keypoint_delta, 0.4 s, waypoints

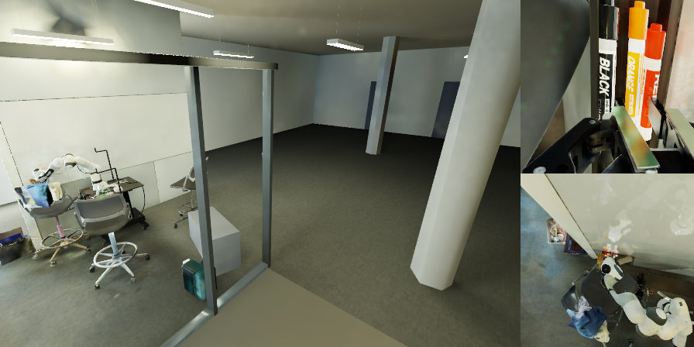R -3107 1467 3299, -23 93 29, -73 -36 58, 25. Camera 1611, 0 35 94, 100 0 0

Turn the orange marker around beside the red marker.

R542424464526514474474488521
